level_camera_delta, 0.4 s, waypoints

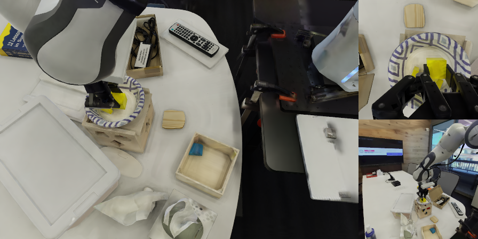R -157 492 302, 20 98 2, -10 4 -99, 30. Camera 679, -1 90 45, 100 1 0

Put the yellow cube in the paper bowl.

R492526494496498499470
